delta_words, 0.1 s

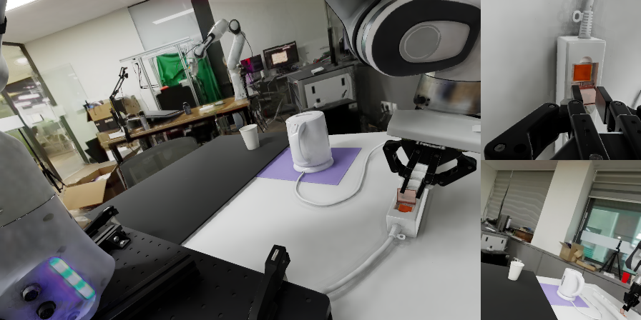R 260 303 403, -18 96 20, -72 -27 64, 22. Camera 381, -10 35 93, 96 28 0

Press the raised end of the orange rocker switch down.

R left 15 up 52 near 5 tipnear 1 tipleft 2 open 41
